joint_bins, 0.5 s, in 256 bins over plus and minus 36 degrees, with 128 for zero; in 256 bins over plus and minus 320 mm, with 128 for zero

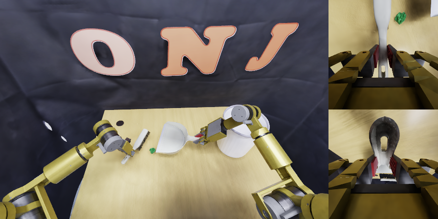R joints -66 97 -108 80 23 -82 -57, 573 -188 170, 22 48 -85, -96 25 -11, 25. L joints -110 -92 140 -86 -7 86 -26, 510 188 122, 24 -11 -96, -42 -91 0, 18. Torso joints 392. Base. Camera 58 -1 912, 71 0 -70, 0 -100 0

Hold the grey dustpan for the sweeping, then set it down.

63 142 138 166 115 151 141 0 128 128 128 128 128 128 128 0 128 128 128 128
